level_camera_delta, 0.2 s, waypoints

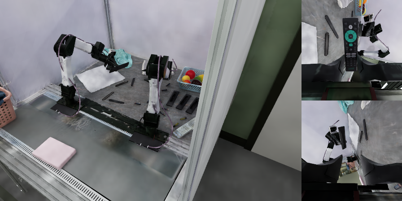R -40 768 1223, -67 31 67, 17 95 -26, 61. L -261 757 1309, 91 37 -15, 34 -92 -20, 44. Camera 902, 0 64 77, 100 0 0

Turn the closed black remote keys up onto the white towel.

R529516473487492475501 L465517505515506517456
